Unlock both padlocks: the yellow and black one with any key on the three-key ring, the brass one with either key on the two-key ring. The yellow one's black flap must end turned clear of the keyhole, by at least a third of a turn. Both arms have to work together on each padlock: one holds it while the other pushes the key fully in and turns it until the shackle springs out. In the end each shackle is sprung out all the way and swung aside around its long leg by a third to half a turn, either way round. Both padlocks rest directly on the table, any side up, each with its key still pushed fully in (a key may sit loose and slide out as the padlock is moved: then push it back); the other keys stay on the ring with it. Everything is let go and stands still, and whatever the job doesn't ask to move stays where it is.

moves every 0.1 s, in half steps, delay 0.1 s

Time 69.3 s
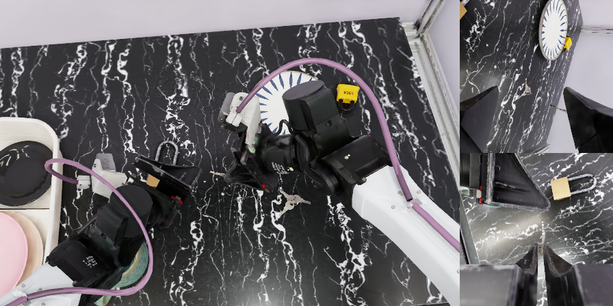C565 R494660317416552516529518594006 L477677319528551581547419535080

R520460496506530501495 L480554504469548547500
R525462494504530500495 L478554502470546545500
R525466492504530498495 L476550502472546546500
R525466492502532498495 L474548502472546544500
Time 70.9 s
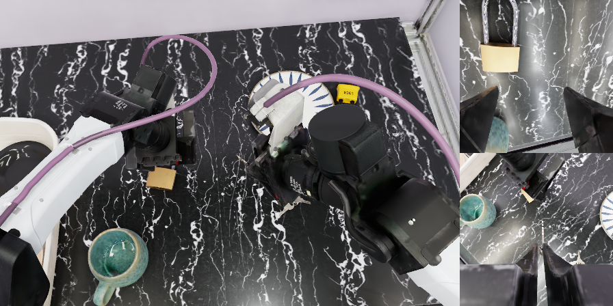C565 R504638312435552555568508573006 L467690334514596526599487494080

R522468504506522505495 L455548482482516524500
R518472506506518505495 L465540491486512519500
R514472503506516505495 L470536499491510515500
R512470503507514507495 L474534504493508513500
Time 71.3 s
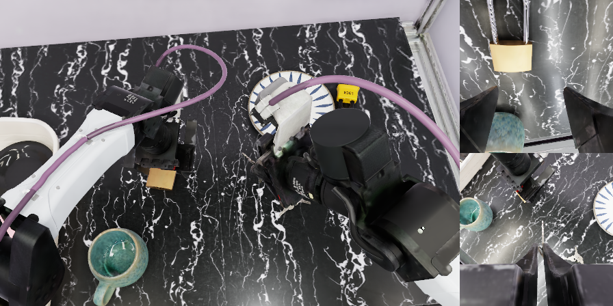C565 R506637312438553558572508569006 L465694331508598519599494488080

R512468501507514507495 L474536502493506513500
R512466501507512507495 L474536502493506513500
R510468503507512507495 L476530504493504511500
R508470503507510507495 L478524502495504510500
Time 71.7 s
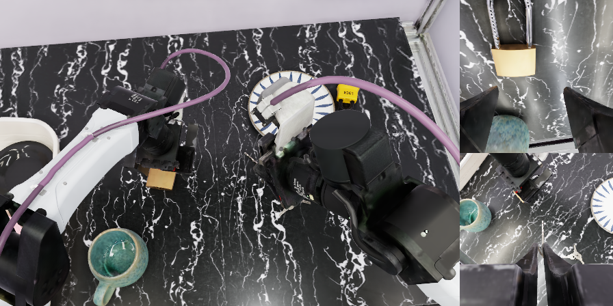C565 R506636311440554560574507567006 L464697332506598517599496485080

R506474503507510507495 L480518502495502510500
R506476503507508507495 L480516500495500508500
R506476505507508507495 L480516500495500508500
R506476505507506507495 L480518498495500508500
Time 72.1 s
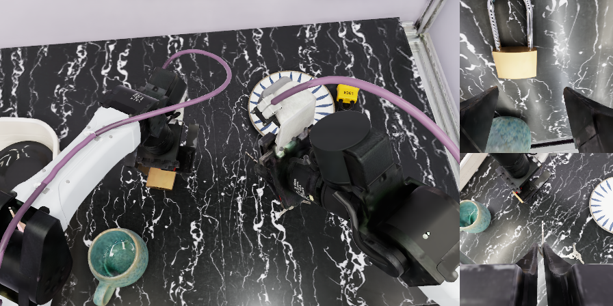C565 R507635311441553561575507566006 L463697332505598517599497484080

R504482504505504507495 L480516498495500508500
R499488506504502504495 L486512499497500506500
R497492508 L492506499
R495496506
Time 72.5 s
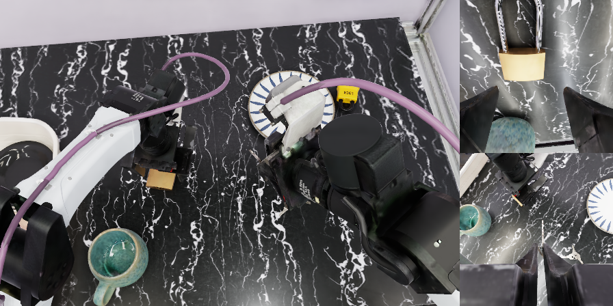C565 R508633311441551563576507565006 L461699332502599515599500484080

R495498506
R496500504
hold
R498504502
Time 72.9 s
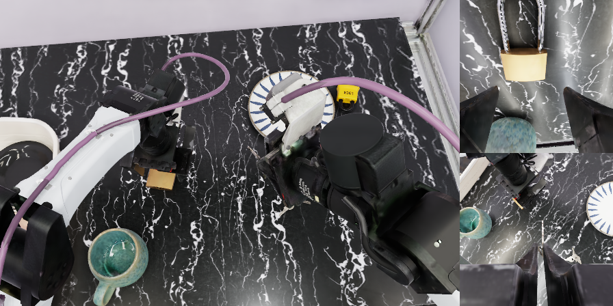C565 R507632311441549564576507565006 L461699332502599515599501484080

R498504500
R498504500
R498504500
hold
hold
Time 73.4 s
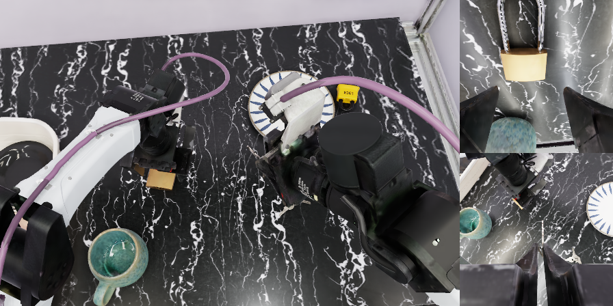C565 R507632312441550564576507565006 L461699332502599515599501484080

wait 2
L495512506
L491526511500498498500
L488538517500496498500
L486550523
L488554519
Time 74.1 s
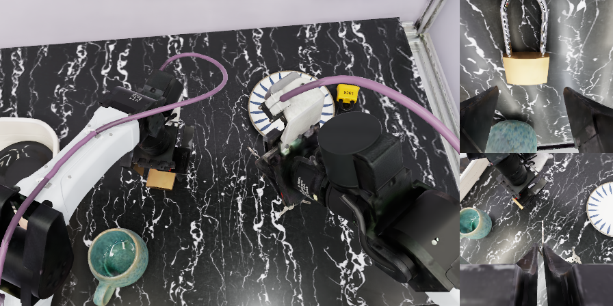C565 R507632312441550564576507565006 L460701333502599516599500485080

L495552512
L501544506
L503538506
L505528509
